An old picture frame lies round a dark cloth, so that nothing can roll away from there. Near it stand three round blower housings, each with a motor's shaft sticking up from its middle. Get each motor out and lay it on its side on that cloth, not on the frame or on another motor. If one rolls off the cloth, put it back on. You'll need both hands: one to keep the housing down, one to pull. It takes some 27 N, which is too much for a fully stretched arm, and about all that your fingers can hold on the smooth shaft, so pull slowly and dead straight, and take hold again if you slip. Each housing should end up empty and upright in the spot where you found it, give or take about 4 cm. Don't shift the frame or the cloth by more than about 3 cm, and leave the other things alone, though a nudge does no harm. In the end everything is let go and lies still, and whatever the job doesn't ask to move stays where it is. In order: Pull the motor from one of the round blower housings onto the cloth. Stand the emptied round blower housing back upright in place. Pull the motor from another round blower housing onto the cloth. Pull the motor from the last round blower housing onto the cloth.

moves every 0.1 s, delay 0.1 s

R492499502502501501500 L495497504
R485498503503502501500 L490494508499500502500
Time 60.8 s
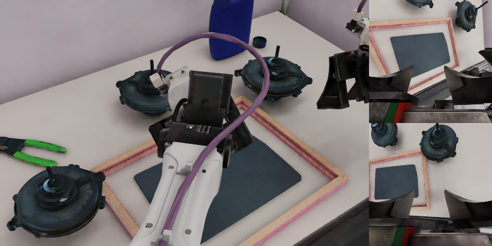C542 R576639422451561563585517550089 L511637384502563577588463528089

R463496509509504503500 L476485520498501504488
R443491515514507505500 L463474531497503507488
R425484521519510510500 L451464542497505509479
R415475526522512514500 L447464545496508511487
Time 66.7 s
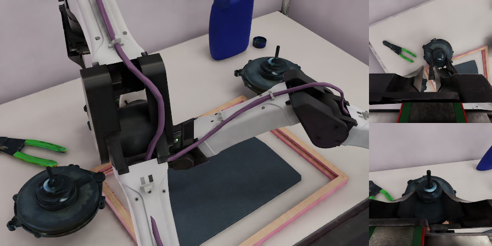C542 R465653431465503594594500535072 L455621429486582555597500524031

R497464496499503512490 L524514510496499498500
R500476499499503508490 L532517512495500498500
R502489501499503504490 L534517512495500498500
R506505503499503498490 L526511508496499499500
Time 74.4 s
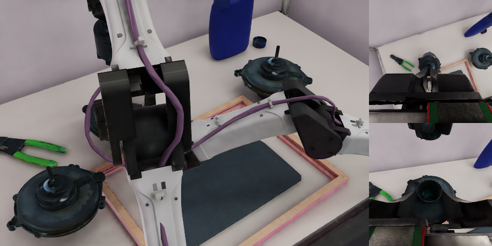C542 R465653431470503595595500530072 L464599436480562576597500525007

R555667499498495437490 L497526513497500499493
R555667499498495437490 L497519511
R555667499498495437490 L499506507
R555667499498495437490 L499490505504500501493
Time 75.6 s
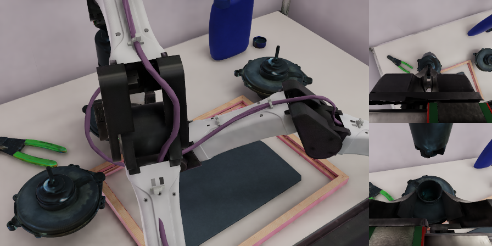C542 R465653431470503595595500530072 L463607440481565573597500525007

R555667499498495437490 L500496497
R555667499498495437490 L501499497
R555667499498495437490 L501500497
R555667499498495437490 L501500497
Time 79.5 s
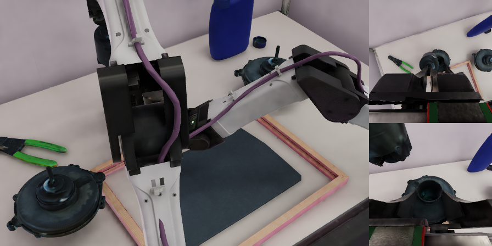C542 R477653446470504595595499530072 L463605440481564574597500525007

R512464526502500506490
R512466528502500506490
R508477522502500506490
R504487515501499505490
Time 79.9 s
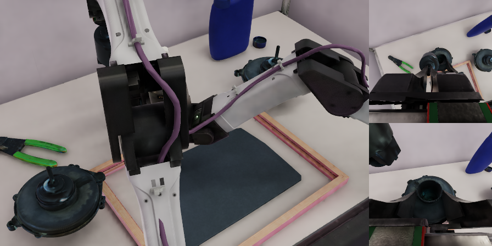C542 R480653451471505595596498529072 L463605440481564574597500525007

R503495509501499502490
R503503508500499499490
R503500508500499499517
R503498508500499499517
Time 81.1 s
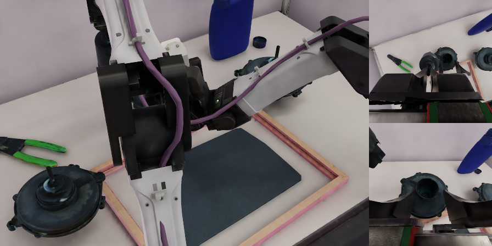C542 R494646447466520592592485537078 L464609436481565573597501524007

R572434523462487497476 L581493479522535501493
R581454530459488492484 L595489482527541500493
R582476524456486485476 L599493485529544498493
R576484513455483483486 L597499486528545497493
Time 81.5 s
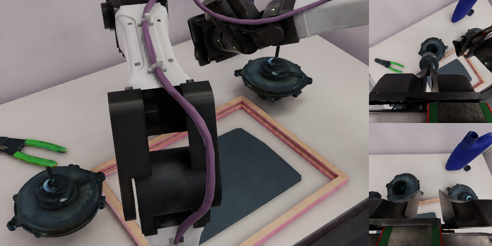C542 R520631460467554577589490545051 L488613422506555584600498494007

R573485507455482482483 L595509484525544495493
R574485505456481481491 L594514481523544494493
R566494502460481481491 L595519478521544493493
R560505498463482481500 L596520474520544492493
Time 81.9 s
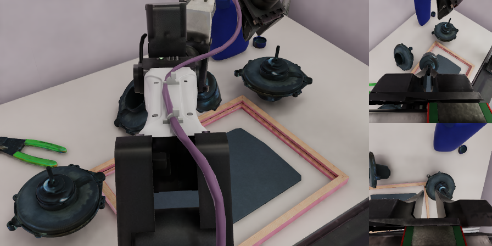C542 R543628470476586545584495555033 L514622413540541582591496458007

R544506489472484486500 L594523472519543491493
R528497487481487492500 L592526470518542490493
R512487487491490500500 L575529475516536491493
R501480493498493505500 L559534483513529492493
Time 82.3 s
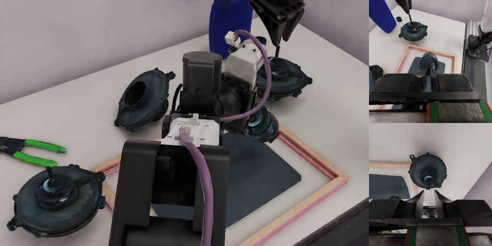C542 R557634468491598517577496564032 L539634402570529565569496428007

R495480498502495508500 L535538490507519494493
R492480503504497509500 L518539493503512497493
R491480505505498509500 L507537490498508499493
R490480506505499509500 L503537486495507500493
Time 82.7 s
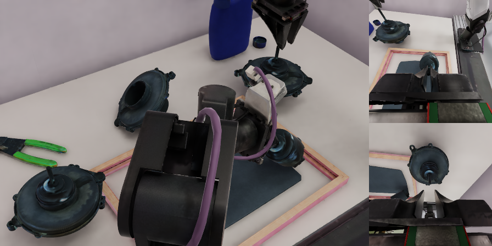C542 R557634466492599513575497566032 L545647399577526558561495421007

R491481506506499509500 L496540480493507498493
R493484505505500507500 L491546474492507495493
R496490504503500505500 L485552469489505495493
R498491503503500504500 L481561463484504496493
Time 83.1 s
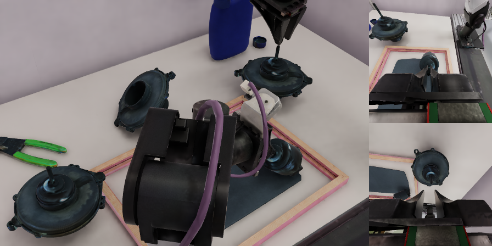C542 R555631466486598515574500567032 L543650396580519557558498419007

R499493503503500503500 L479570458476502501493
R499494502502500502500 L477578453469502504493
R500498500 L476586450463502511493
R501503499 L474593445458502517493
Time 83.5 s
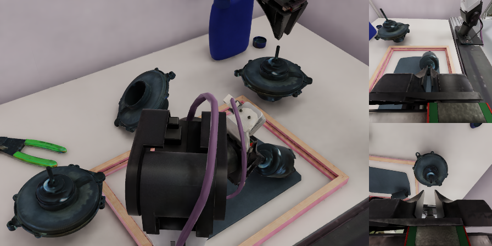C542 R555628467483597519574500567032 L537652393581516557557501418007

R501505500 L477592446458501518493
R501505500 L480590447458500517493
R501505500 L485583450459499513493
R501505499 L489577452461499509493
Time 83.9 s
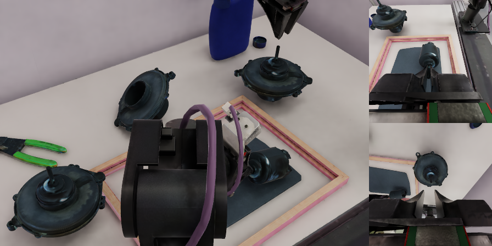C542 R555628467483597519574500567032 L533657390578529555556504418007

R501505499 L492572454463498507493
R500505499 L492570455463497505493
R500505499 L492570455463497505493
R500504499 L492569455463497505493
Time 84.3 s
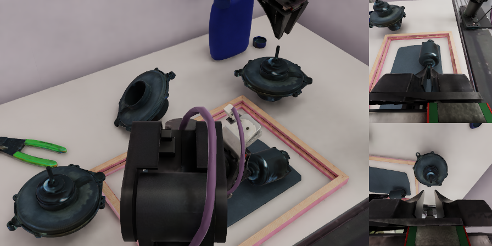C542 R555628467483597519574500567032 L532658390578530555556505417007

R500504500 L493568455463497504493
R500504499 L493567456463497504493
R500504499 L494565456464497503493
R501503500 L494565456464497503493
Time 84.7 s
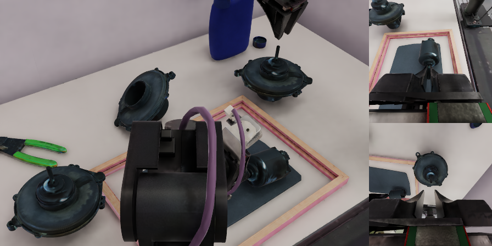C542 R555629467483597518574500567032 L532659390578532554556505417007

R501502499 L494564457464497503493
L494564457464497503493
L495560457466498502493
L499549459470499501493
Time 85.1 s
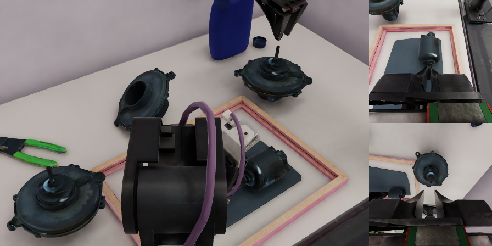C542 R555629467484597518574500567032 L530665389575537554558500419007

L501541461473500500493
L501540461473500500493
L501519481487500500493
L500497500500500500493
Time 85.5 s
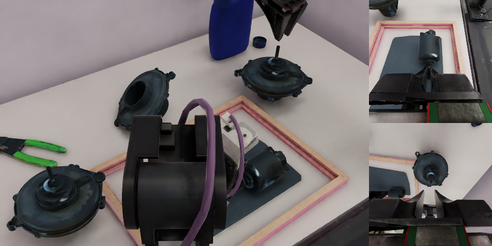C542 R555629467484597517574500567032 L530665389575537554558500419007

L499492499500500500524
L498488497498500500524
L490472499495495500525
L486458499492491500505
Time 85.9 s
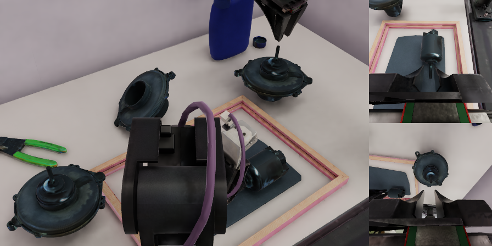C542 R555630467484597517574500567032 L528663390571538559562504422031

L477454511487480499509
L471459518482471499507
L465476522474464496513
L461487522470460494508
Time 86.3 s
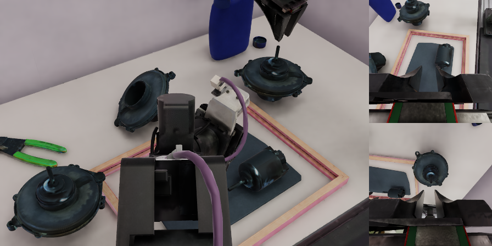C542 R555630467484597517574500567032 L519646399553541574580505440042

L460489524470458491514
L459491526470457490509
L460495528471456488515
L460496528473456486510
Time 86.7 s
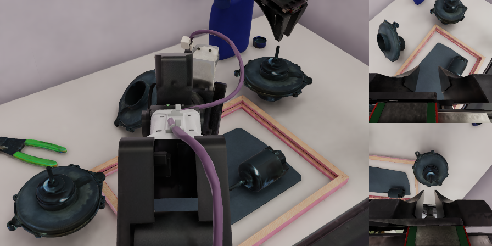C542 R555630467484597517574500567032 L505639412522554581597494478058

L461497527475457484515
L462497526476457483509
L463498526478457481513
L465500524480457479508
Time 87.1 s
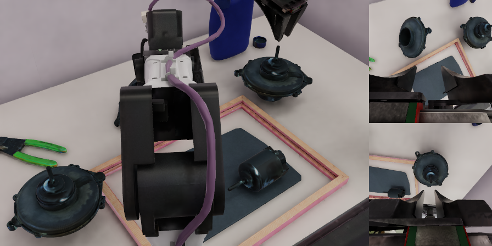C542 R555630467484597517574500567032 L492636427496566575596483521074

L466505521482458477510
L467509518483458476506
L468513516485459474507
L471515515487459473500
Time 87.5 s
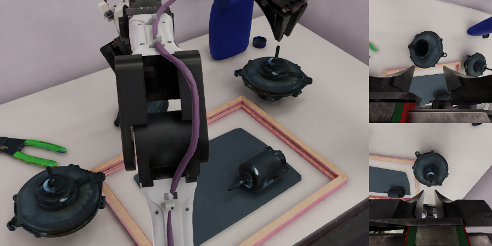C542 R555630467484597517574500567032 L478637440479575562576472559085

L476517510489462474500
L480517506491466476500
L491514499493474480500
L498510494494481483500
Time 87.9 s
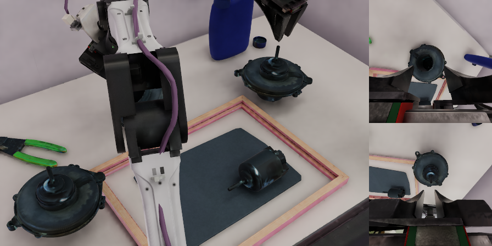C542 R555630467484597517574500567032 L467642448474582551545464581087

L505505490495488487500
L509500491496493490500
L510499491496497492500
L510498491496499493500
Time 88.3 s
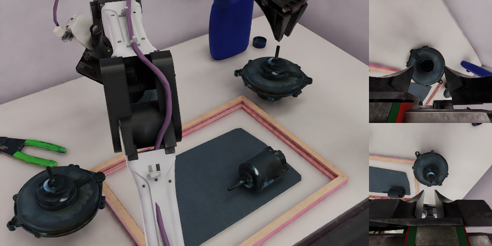C542 R555630467484597517574500567032 L466643447474584548535462586087

L510499492496499494500
L510500491496500494500
L509501492496500494500
L509502492497501495500
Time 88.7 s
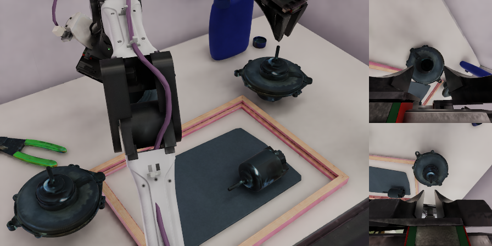C542 R555630467484597517574500567032 L466642447475585546533463587087

L507502494497501496500
L504502496
L502501498
hold
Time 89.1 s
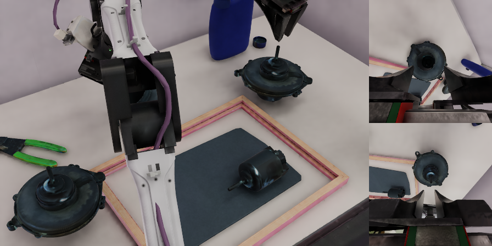C542 R555630467484597517574500567032 L468643445478587544532464587087

hold
L499500502
L499499502
L499499502
L499499502
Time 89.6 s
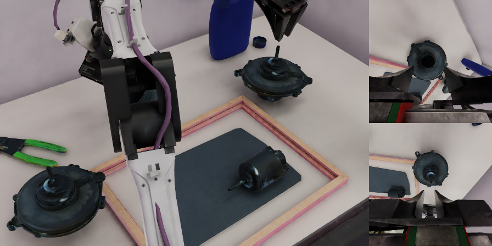C542 R555630467484597517574500567032 L468643445479587544532464587087

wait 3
L499502501502500501500
L499505501503500502500
L499513502507500503500
L498513502511500504500
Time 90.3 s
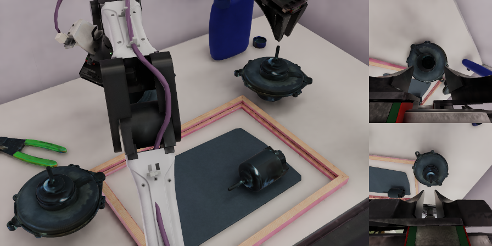C542 R555630467484597517574500567032 L468649444479588542532466588087

L499503506515500506500
L499494511517501507500
L502495513514500506500
L503496512511500505500
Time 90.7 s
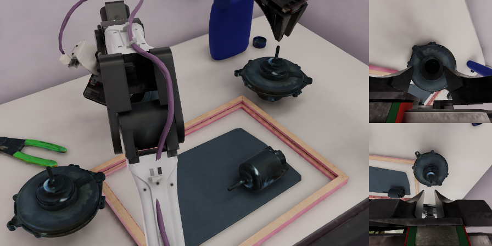C542 R555630467484597517574500567032 L468657444478584549533459585088

L506494510508500504500
L508494508506500504500
L509493506505500503500
L508494503504500502500
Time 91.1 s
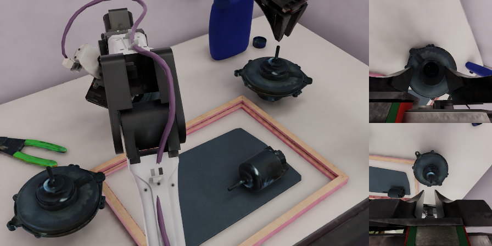C542 R555630467484597517574500567032 L469658446475582552534457584088

L507494501503500502500
L507494500
L508493500
L508493499
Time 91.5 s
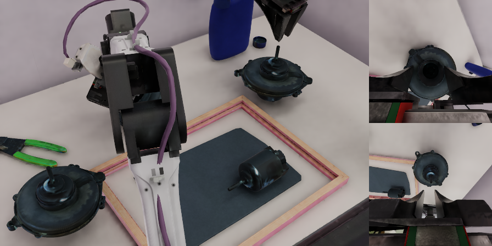C542 R555630467484597517574500567032 L469658447474581553534456583088

L508493499502501501470
L508493499502501500470
L507494499501501500478
L502496497500501500485
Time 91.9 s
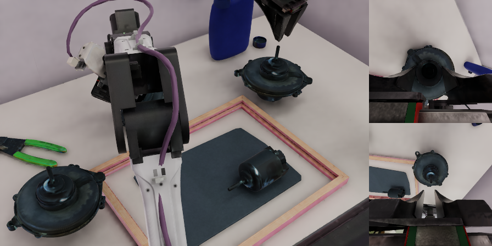C542 R555630467484597517574500567032 L471658447474580554534455582073

L499496498500500500485
L499496498500500500485
L500496498
L500496498
L500496498
L500497499
L499497500
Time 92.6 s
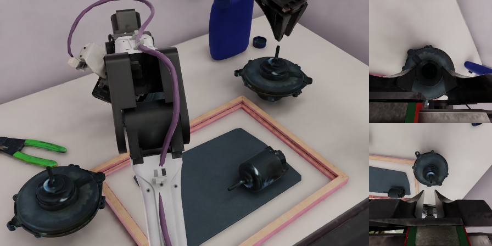C542 R555629467484597517574500567032 L471658447474580554534456583073

L499496501
L499496501
L499497501
L499497502
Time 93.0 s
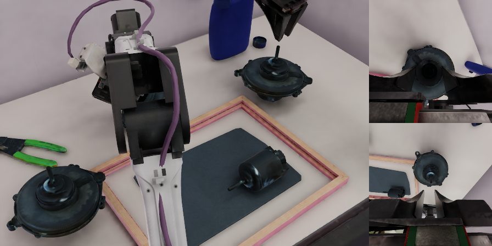C542 R555629467484597517574500567032 L471658446474581553534456583073

L499497502
L499497502
L499497502
L499497502
L499497502
L499498502
L499499502
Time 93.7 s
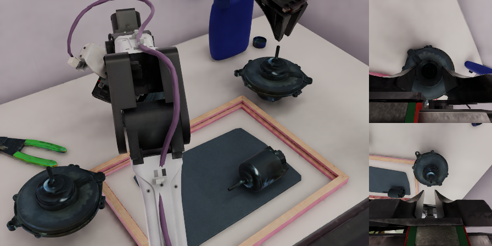C542 R555629467484597517574500567032 L471657446474580554534456583073

L499499502
L499499502
L499499502
L499499502
L499499502
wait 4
L500492504502500502490
L500485508503500504490
L500481509501499510490
L501477511499499515490
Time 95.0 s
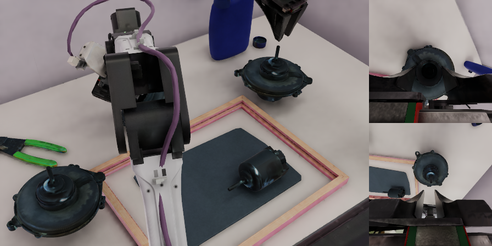C542 R555629467484597517574500567032 L471656447473579555535455582073

L503478510496498520490
L505486506492498522490
L503500501488496524490
L500511498485495525490
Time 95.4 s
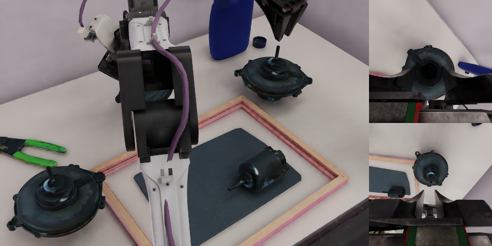C542 R555629467484597517574500567032 L474642453460570559543458580073

L497521497483495526490
L497525496482494526490
L497523497482494527490
L497519498483494528490
